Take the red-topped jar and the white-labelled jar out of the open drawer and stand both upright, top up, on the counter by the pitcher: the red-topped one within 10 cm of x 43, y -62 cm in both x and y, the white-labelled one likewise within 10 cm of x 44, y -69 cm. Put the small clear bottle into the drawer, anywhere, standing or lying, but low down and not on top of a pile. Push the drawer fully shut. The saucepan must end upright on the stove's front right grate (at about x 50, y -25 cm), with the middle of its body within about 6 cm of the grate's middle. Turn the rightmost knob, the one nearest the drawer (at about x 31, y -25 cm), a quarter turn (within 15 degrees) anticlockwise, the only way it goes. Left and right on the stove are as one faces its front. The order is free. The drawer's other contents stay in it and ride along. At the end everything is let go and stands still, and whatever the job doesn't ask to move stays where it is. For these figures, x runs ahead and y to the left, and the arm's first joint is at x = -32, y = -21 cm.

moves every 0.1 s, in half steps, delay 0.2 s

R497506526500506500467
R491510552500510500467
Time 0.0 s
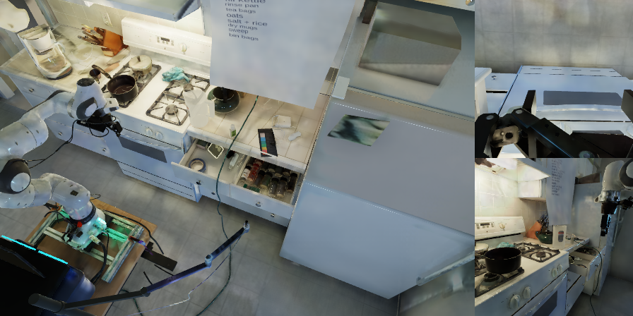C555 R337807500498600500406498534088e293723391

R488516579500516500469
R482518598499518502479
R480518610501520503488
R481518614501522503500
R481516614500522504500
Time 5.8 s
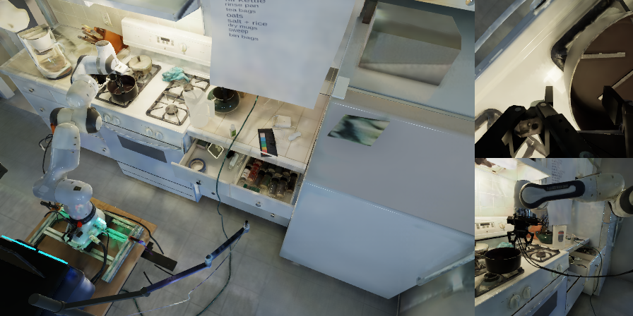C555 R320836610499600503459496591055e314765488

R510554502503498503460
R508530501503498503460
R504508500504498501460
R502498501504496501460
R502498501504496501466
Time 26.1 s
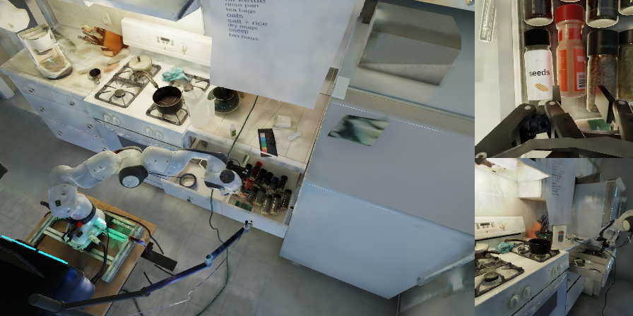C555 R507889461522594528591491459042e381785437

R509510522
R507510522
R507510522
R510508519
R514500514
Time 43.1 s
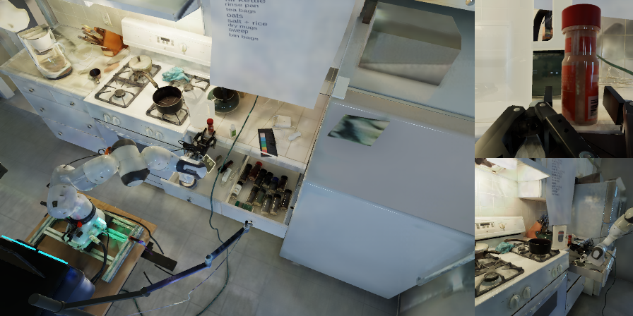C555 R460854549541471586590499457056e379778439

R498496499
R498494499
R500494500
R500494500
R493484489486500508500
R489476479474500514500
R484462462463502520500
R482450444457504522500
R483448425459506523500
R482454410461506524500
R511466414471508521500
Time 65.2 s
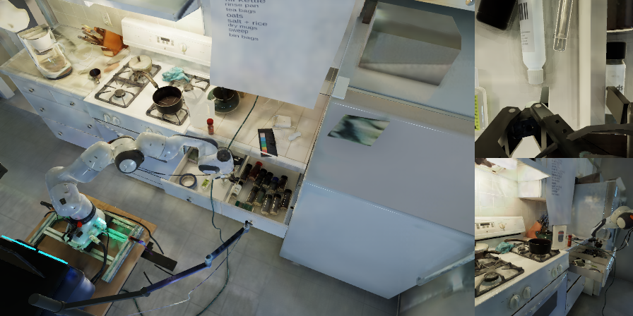C555 R487891477505599514591501459063e375779450

R511498500499504497500
R511498500
R511498500
R508514501
R507530503
R505542504
R504550506
R504554508
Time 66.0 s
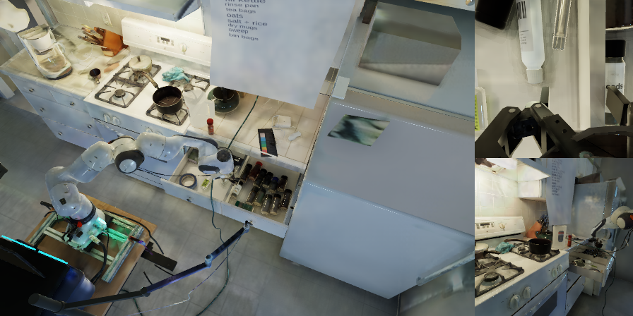C555 R487892476505599514591501458063e375780450

R502552511
R503550514
R504550517
R504540517
R504532518
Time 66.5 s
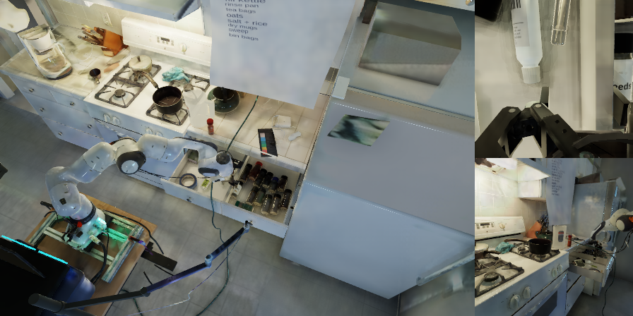C555 R487898475506599512590500457063e376783451

R504524518
R504520518
R516518515
R526518510
R537516503
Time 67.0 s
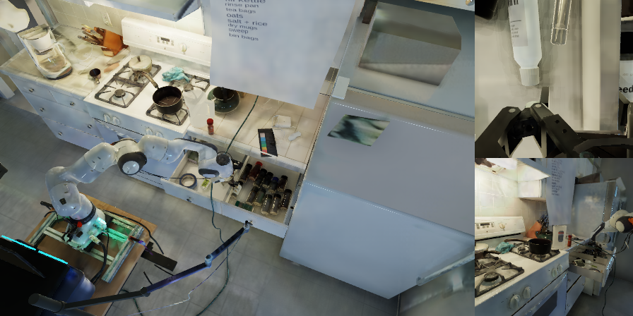C555 R487900475506599512590499457063e376785451

R544510495
R550506487
R553504484
R544504486
R531506492
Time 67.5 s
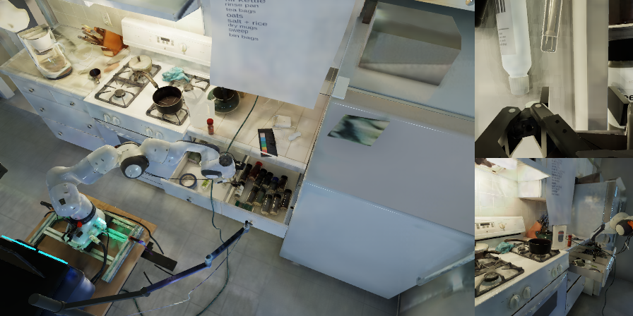C555 R492901475506599513590500457063e378790449

R521506495
R515506499
R511484498
R508464495
R505442491
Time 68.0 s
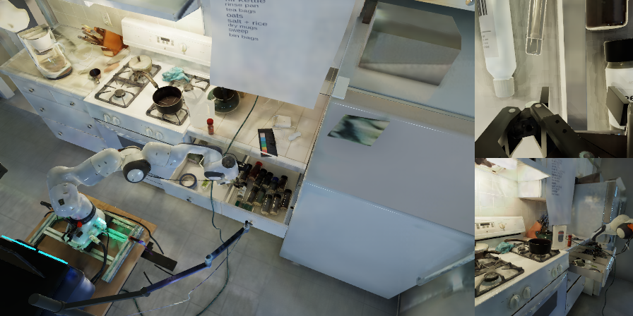C555 R494902474507599514590500457063e379794447

R500426489
R494418487
R489416483
R484440481
R481464482
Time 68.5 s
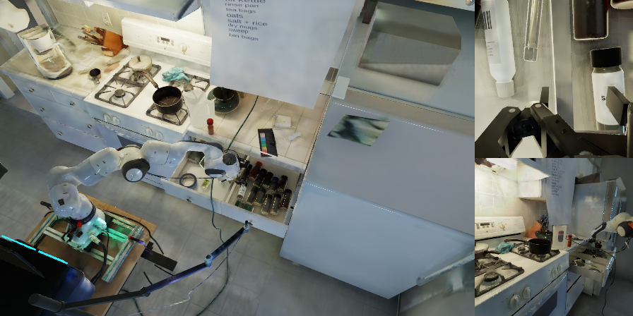C555 R497893475508599515590499457063e379791446

R481484482496500505500
R480494484494498504500
R482494485495498502500
R486492486
R489490489
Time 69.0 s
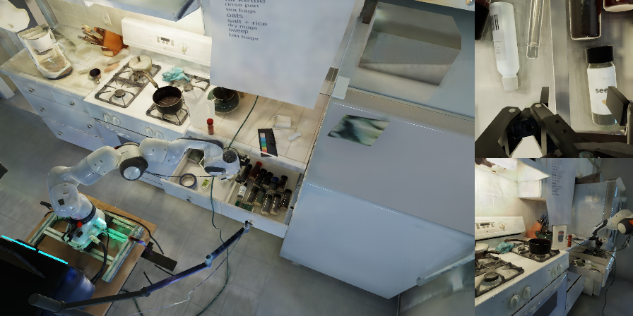C555 R496888474507599515590500457063e379786446

R491490495
R495494496
hold
hold
R504504500
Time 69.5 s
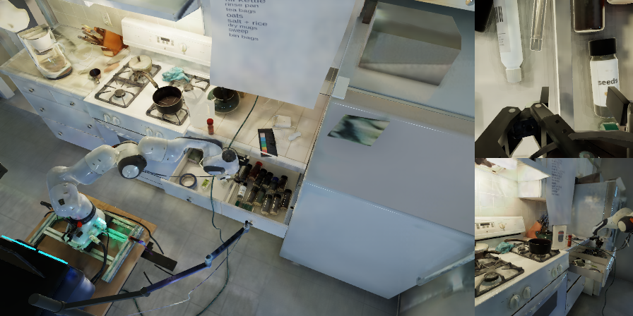C555 R494887473506599514590501457063e378784446

R506504500
R506502500
R506502500
R504502501
R504502501
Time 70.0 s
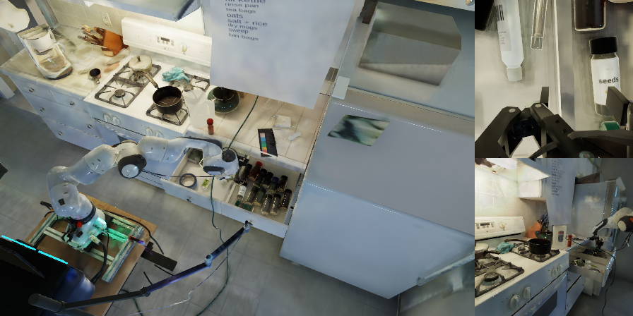C555 R494887473506599514590500457063e378783447

R504502501
R502504501
R502502501
R502502501
R502504501
R502504501
R502504501
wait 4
R504498501
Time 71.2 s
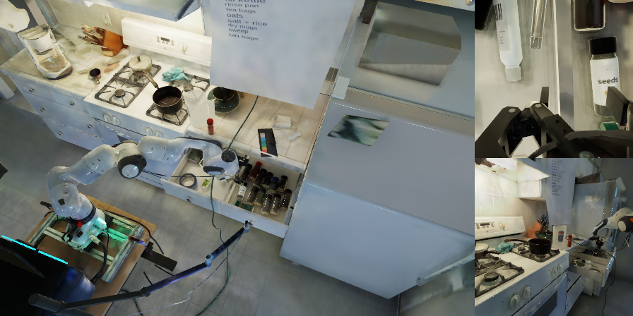C555 R494887473506599513591500458063e378783446

R524498488509496493483
R544498474518492485483
R560502459527488480485
R568506451534488478495
R551526459530490483500
R538542478524494488500
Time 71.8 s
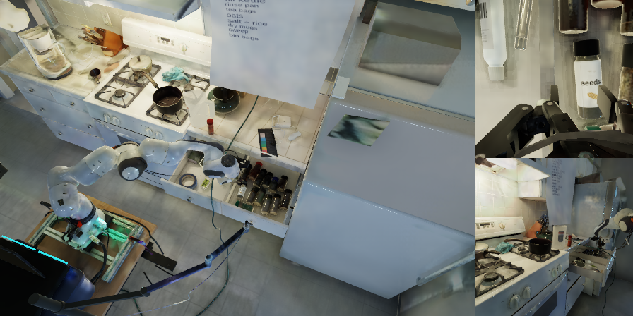C555 R501888468514597521593495462045e379785443

R522556500515496493500
R511564517510498495500
R511556521508498496500
R517546517507500498500
R522534510507500498495
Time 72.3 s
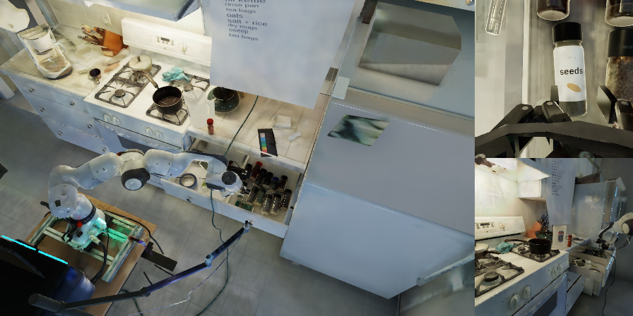C555 R504897463518594528593493465045e382791437

R500500500500500500500
R500500500500500500504
R494496498499500502505
R496494500
R490496505
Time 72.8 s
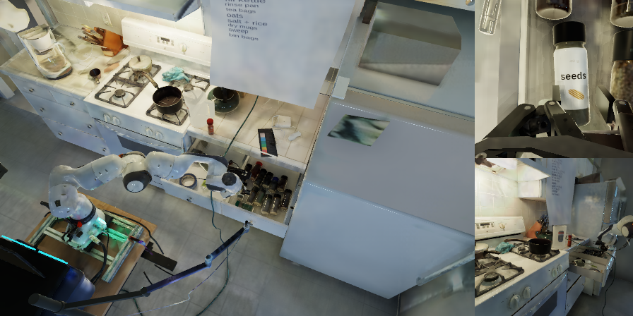C555 R506899463519594528593492465045e383795437

R490496503
R490496503
R491496501
R492496499
R492496499
R492496499
R494496500
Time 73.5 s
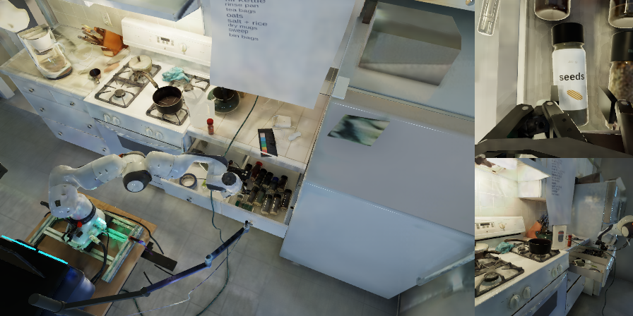C555 R506899464519594528594491466045e383794437

R494498500
R496500499
hold
hold
hold
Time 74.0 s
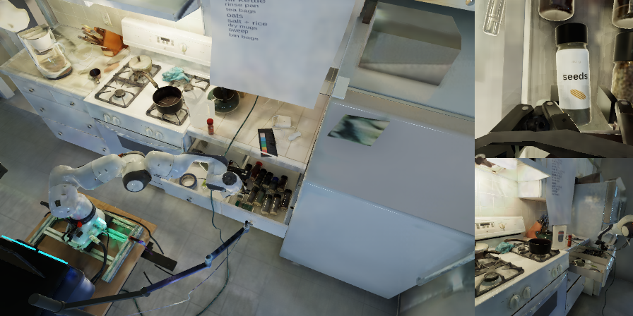C555 R505899464517594528594493466045e383794437

hold
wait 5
R506500502503502497500
R510500502506502496500
R512500502508502496500
R514500503510504497500
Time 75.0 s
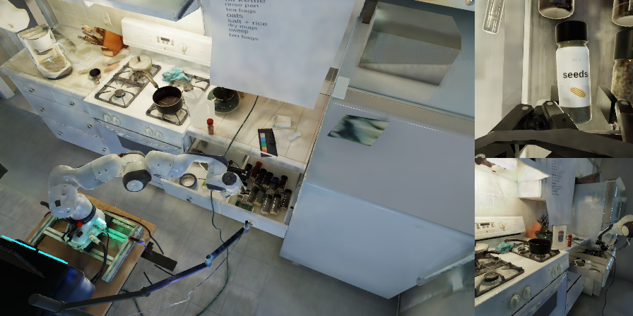C555 R505899464518594528594492466045e383793437

R512500502510502497500
R512500502508502496500
R514504503507502498500
R518508504505500498500
R520510503505500498500
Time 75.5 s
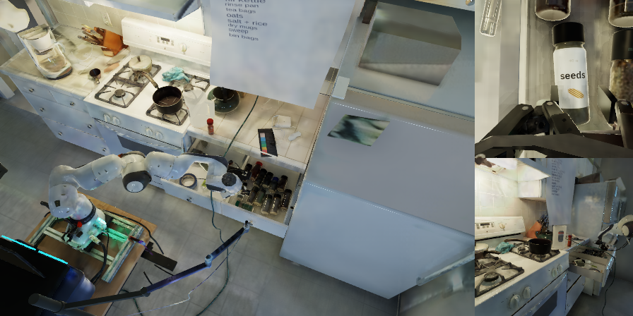C555 R505899464518594529593493464045e383794436

R522514504505500498500
R524518505505500498500
R525522503505500498500
R522524504
R520526503
R516524504
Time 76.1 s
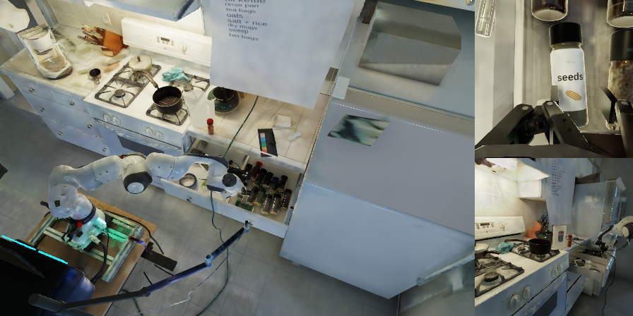C555 R507900464519594529593492464045e383796436

R514526503
R513524505
R513520505
R511518506
R509514505
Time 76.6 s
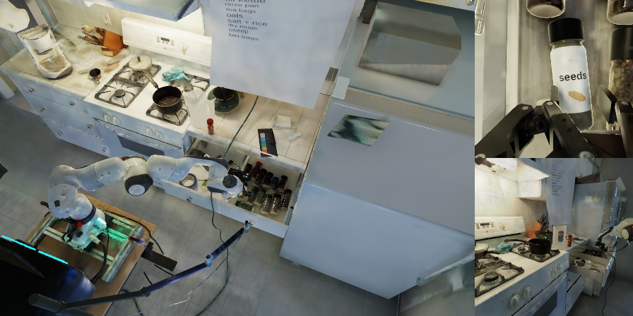C555 R508903463520594529593492464045e383800435

R509512505
R508512507
R508512507
R508510507
R507506509
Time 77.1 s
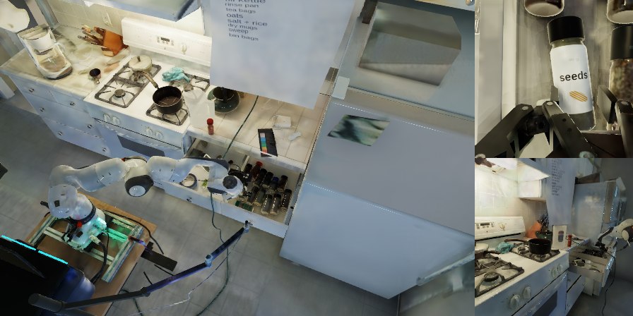C555 R508904463520593529593492464045e384801435

R507502511
R507500511
R505498510
R504496508
R504496506
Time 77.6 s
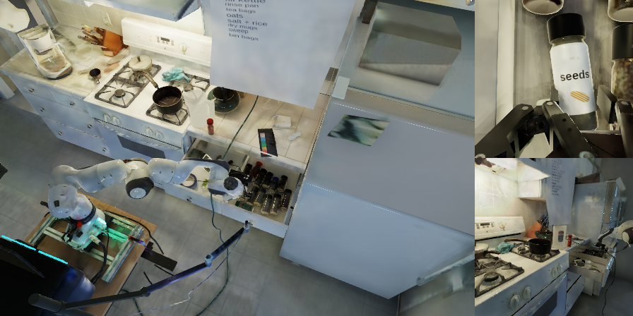C555 R508905463519593530593492464045e384804434

R502494505
R501494503
R499494502
R500496500
R500496500
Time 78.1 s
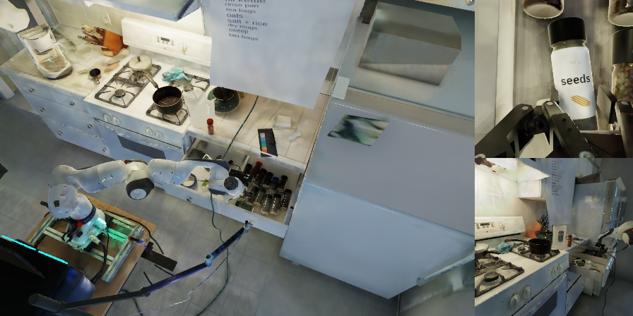C555 R509905464520593531593492464045e384805434

R500496500
hold
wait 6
R499498497500500500460
R499498497500500500460
R499498497500500500460
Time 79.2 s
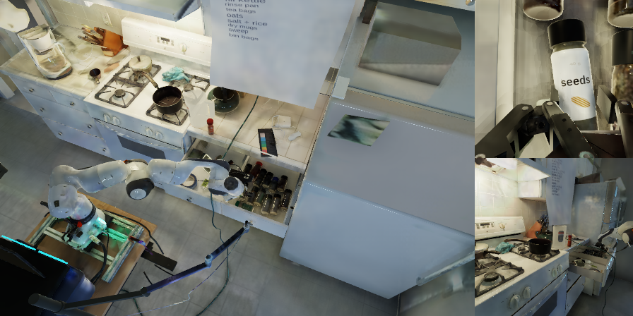C555 R509905464520593532593493464044e384805434

R499500497500500500465
R499500497500500500465
R499498497500500500465
hold
hold
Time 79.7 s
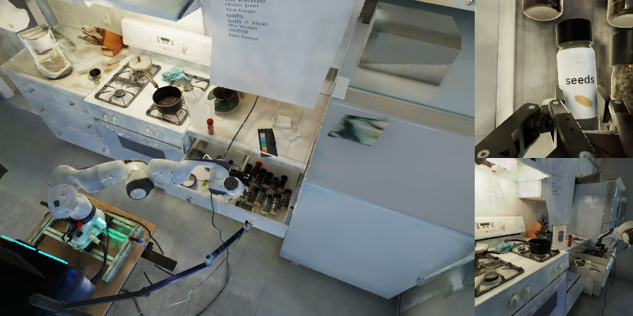C555 R509905464520593532593493464036e384805434

hold
hold
R502474501
R502448501
R501422503
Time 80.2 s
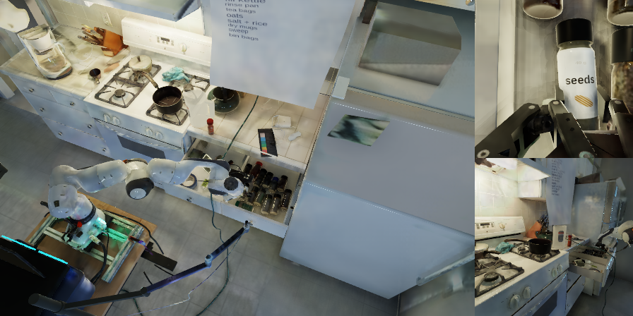C555 R509904464519593532593493464036e384803434

R499406504
R492400505503498499490
R485400505504498500490
R479392511511498498490
R474382518519498494490
